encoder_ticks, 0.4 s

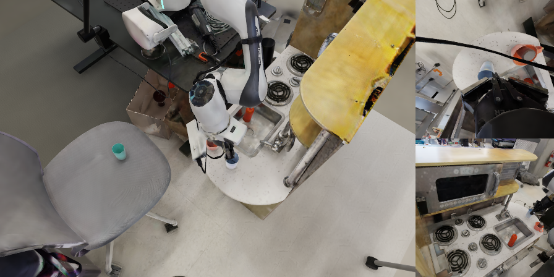R joints -17 61 -15 -89 55 147 -125, 604 -328 71, 23 14 -96, -80 59 -11, 4. Camera 802 -668 934, -30 34 -89, 74 67 0
1850,2747,1877,1040,2675,3719,621,4

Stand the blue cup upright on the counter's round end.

1848,2773,1875,1075,2663,3716,649,0
